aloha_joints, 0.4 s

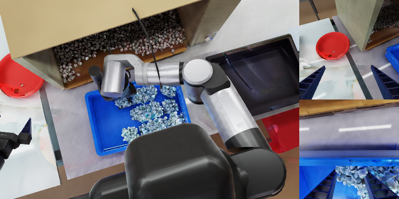R joints -82 -13 78 -65 -78 74 -17, 345 56 28, 0 5 -100, -5 -100 -5, 55. L joints 20 42 40 -117 86 64 129, 348 414 199, 76 -32 -57, -39 -92 -1, 103. Camera 134 1 1095, 16 -5 -99, -29 -96 0
[0.357, 0.729, 0.703, -2.041, 1.499, 1.111, 2.244, 1.00, -1.434, -0.231, 1.363, -1.132, -1.356, 1.297, -0.298, 0.54]

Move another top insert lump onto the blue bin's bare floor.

[0.357, 0.729, 0.703, -2.041, 1.499, 1.111, 2.244, 1.00, -1.432, -0.237, 1.363, -1.137, -1.357, 1.297, -0.298, 0.19]
